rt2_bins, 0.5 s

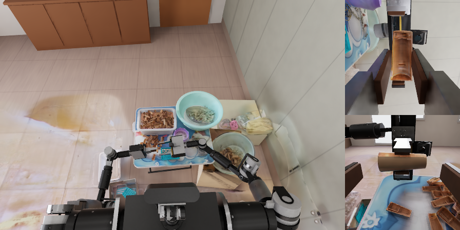R 483 57 122, -9 99 -11, 100 9 0, 74. L 481 89 122, 8 -99 11, -1 11 99, 18. Camera -91 12 1357, 57 -3 -82, -4 -100 1

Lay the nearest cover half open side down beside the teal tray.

0 129 134 127 129 122 132 33 128 128 128 129 127 128 204
